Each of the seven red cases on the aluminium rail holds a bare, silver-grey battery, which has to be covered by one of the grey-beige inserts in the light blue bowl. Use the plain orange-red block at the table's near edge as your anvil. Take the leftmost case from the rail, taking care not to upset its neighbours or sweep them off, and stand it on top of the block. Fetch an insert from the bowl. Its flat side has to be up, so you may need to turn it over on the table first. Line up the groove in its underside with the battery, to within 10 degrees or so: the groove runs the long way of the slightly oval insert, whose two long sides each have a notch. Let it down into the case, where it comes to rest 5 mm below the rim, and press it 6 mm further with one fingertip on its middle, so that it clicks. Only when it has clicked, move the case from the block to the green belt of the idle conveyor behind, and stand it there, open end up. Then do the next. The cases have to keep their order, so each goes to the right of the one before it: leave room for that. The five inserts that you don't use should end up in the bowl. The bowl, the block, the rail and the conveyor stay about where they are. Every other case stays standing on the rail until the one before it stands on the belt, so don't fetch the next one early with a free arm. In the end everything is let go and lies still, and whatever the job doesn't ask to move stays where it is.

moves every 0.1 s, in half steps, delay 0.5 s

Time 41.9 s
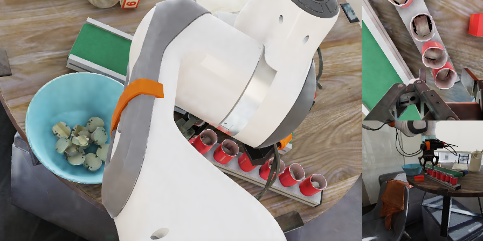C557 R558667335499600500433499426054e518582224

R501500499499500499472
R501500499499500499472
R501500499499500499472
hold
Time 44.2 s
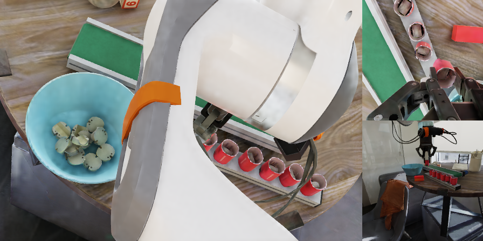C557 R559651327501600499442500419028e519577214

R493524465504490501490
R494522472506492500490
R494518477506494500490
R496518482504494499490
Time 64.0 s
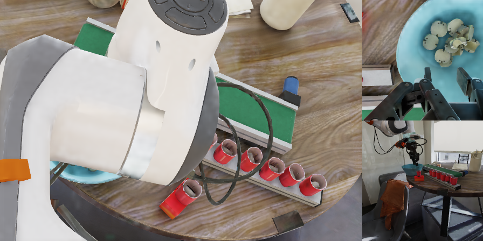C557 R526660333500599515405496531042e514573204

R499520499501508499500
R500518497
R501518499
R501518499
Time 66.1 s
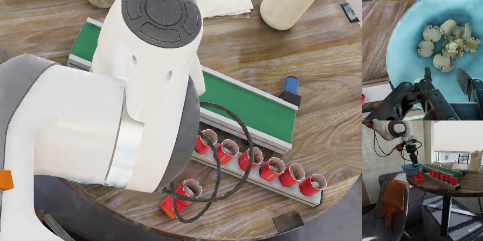C557 R525664333502599516410495543040e513573205

R499518504501500501500
R499514504
R497514503
R499514501
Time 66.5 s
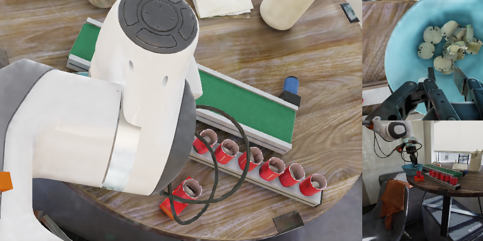C557 R525667333503599516410495543033e513573206

R499510501
R499508501
R499504501
hold
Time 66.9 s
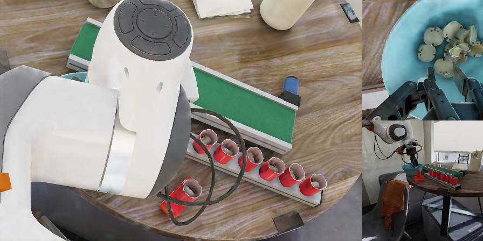C557 R525669333503599516410496543033e513573206

hold
hold
R496506504
R496510507
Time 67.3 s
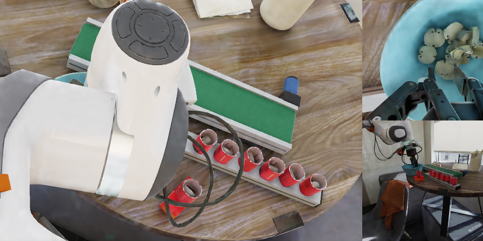C557 R525670333503599516410496543033e513573207

R494512509501498504500
R494508506
R494506503
R496502501
R496500501
R496500501
hold
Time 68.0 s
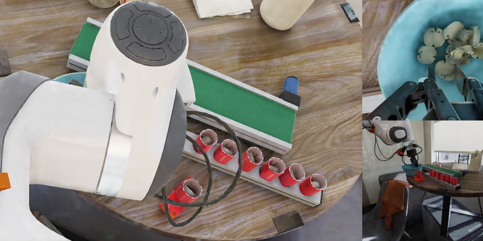C557 R525672334503599517410496543033e512574207

hold
hold
hold
R501504501
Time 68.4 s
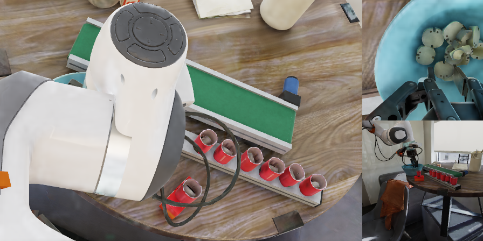C557 R524672334502599517410495543033e512574208

R501506501
R501506501
R500506500
hold
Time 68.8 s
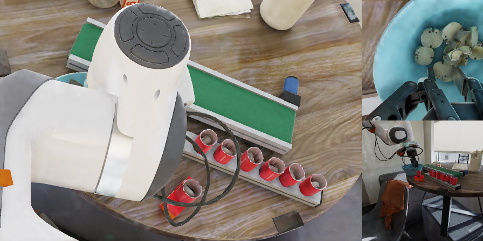C557 R524672334501599517409494542033e512574208

hold
hold
hold
R500500500500502500467
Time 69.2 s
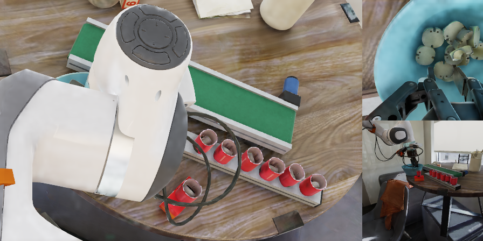C557 R524673334501599517409494542033e512574208

R500500500500502500467
R500500500500502500469
R500500500500502500475
R500500500500502500476
R500500500500502500476
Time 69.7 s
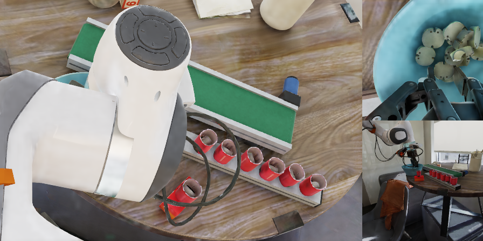C557 R524673334501599517409494542031e512574208

hold
hold
hold
hold
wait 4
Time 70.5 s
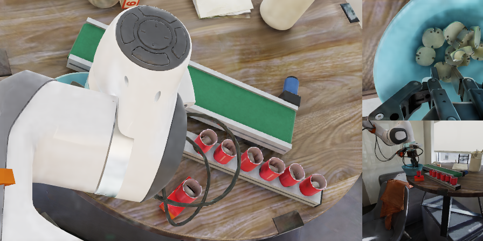C557 R524673334501599517410494542025e512574208

R500492500
R499486499
R500470497
R500452497
R508434489497502500490
R515422479493504501490
R538416464486510506490
R558414453482516507490
R573424446479518507490
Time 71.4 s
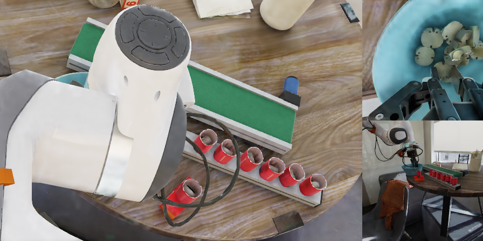C557 R524672335501598518410493543025e513574208

R578434444477518509490
R568448449480516509490
R566458450480516509490
R566466447480516509490
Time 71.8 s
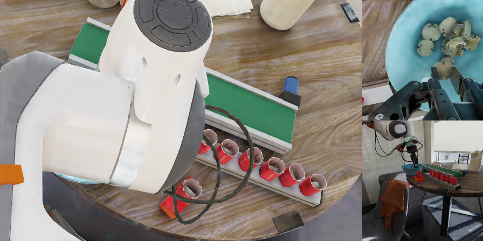C557 R528662332499599514412493547025e514573205

R554472457483514509490
R554478460483514509490
R554482460483514509490
R539486472486510506490
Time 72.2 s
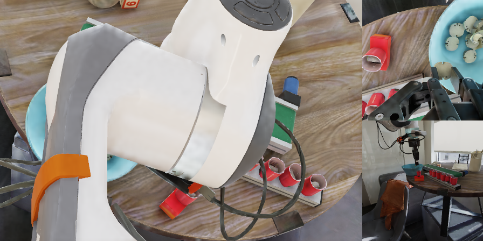C557 R540654324497600505417494556025e516572203

R539492477487508504490
R535496479487506504490
R527498484489504503490
R527502484492502503490
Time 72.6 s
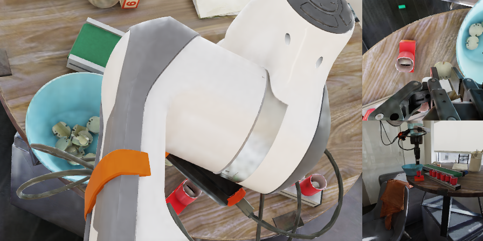C557 R548652318494600499422496563025e518572203

R525502486492502503490
R520502486493500504490
R515504487494500503490
R513506490494498503490
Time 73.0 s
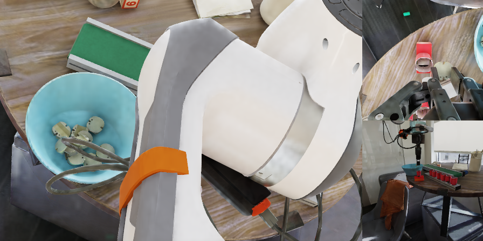C557 R554652314492600495425498566025e519573204

R508506491496496504490
R506508491496496504490
R504510493497496503490
R503512494
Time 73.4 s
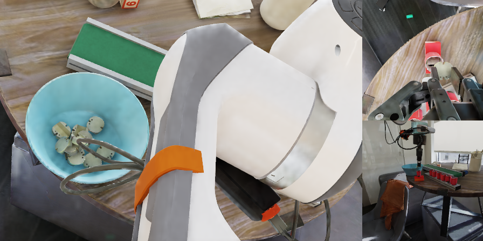C557 R557654312492599493427499568025e519573205

R501512493
R501508496
R503504497
hold
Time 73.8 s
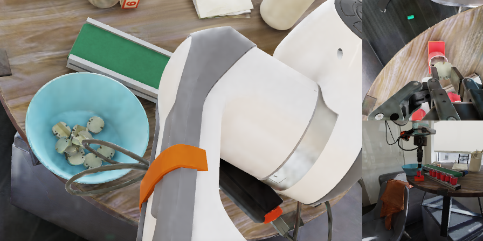C557 R558655312492599492427499569025e520573205

hold
hold
hold
hold
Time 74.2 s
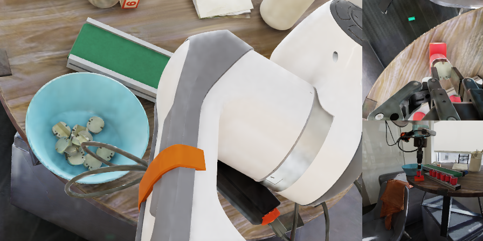C557 R558657311492599491427500569025e520573206

hold
hold
hold
hold
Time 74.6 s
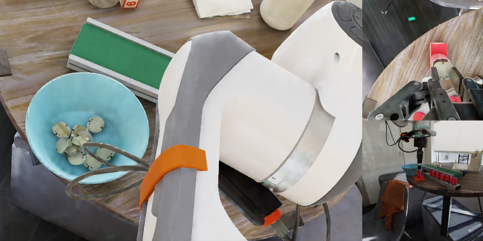C557 R559657311491599491426499568025e520573206

hold
hold
hold
hold
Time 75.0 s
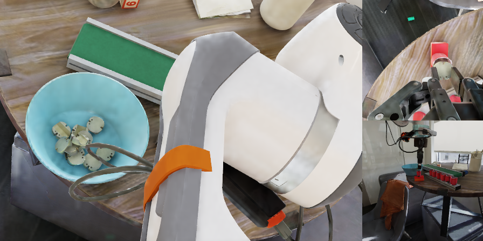C557 R559657311491599492426499567025e520573206

R500500500500500503490
R500500500501500504490
R500502500503498508490
R501502499504496510490
R500502497504496510490
R501504496504496510490
R501504496504496510490
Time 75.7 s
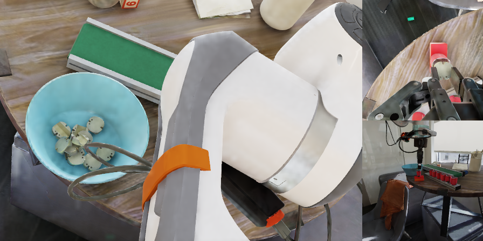C557 R558657311490599492426498567025e520573206

R501504496503498508490
R501504496503498506490
R501502496
hold
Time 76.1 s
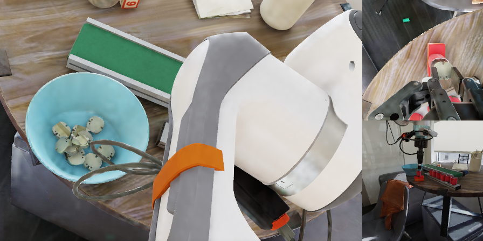C557 R558657312486599494425493566025e520574206

hold
hold
hold
hold
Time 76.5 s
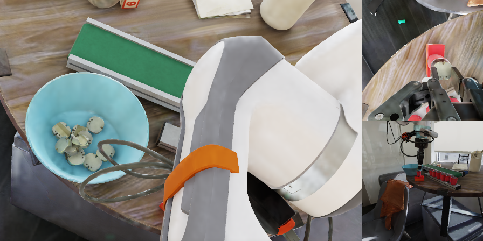C557 R558657312483598495425490565025e520574206

hold
hold
hold
hold
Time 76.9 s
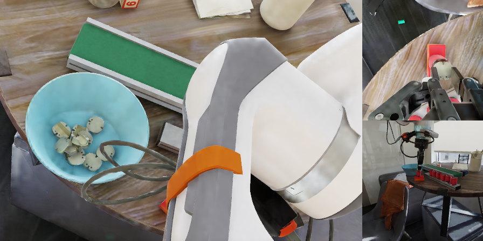C557 R559657311482598495425490565025e521574206

hold
hold
R499502499
R499506499
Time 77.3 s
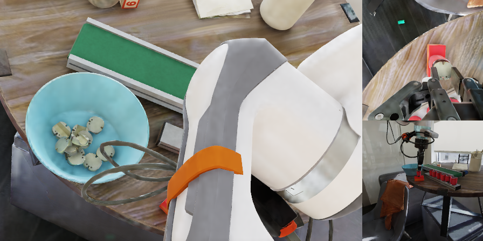C557 R558657311482598495424490565025e521574206

R500506500
R500504500
hold
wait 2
R500504500
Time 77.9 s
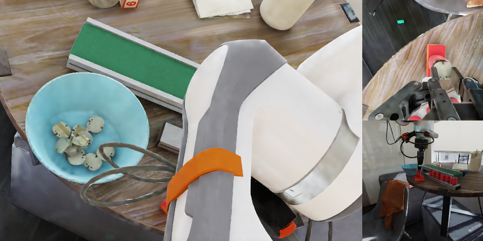C557 R558658311482598495425489565025e521573205

R500506500
R500506500
R500504500
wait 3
R497502497
R496504496
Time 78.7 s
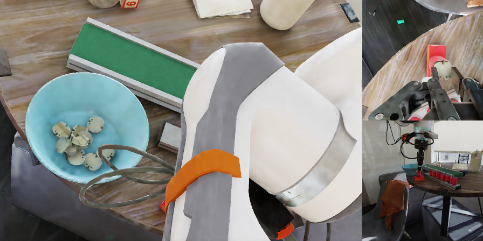C557 R558659311482598495425489565025e521573205

R496504496
R496502496
hold
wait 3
R500500500
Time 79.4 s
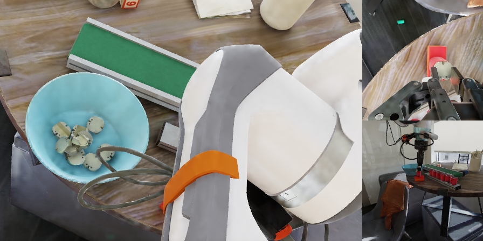C557 R558659311482598495425489565025e521573205

R500504500
R500504500
hold
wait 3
R500502500
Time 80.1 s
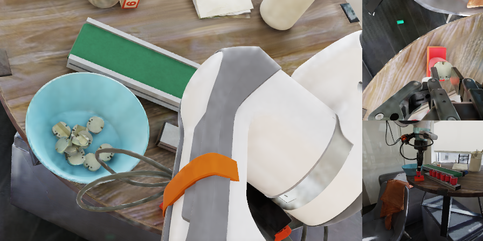C557 R558659311482598495425489565025e521573205

R501504501
R501504501
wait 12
R500502500499500499517
R500502500499500499517
R500502500499500499517
R503502500499502499510
R506498500
R506492500
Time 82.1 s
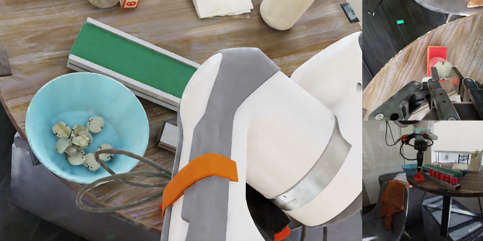C557 R558660311482598496425489565025e521573205

R506490500
R504490499
R503490500
R501490499
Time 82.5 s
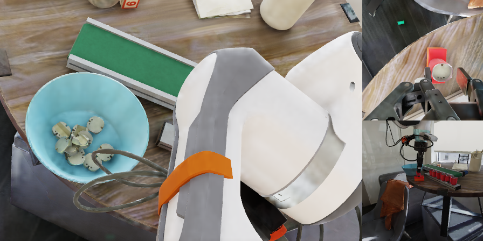C557 R557661311482598494425490565042e520573206

R499492499
R500494497
R500490497
R497484497
